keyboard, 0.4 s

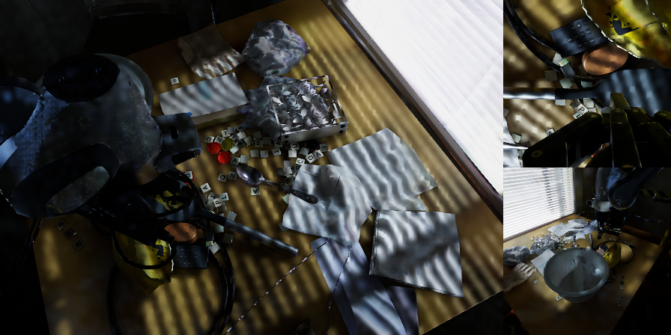R -163 628 255, 4 100 1, -92 3 40, 0. Camera 768, -3 89 46, 100 3 0

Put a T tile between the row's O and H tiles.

> d30 f56 w37 q2 x1
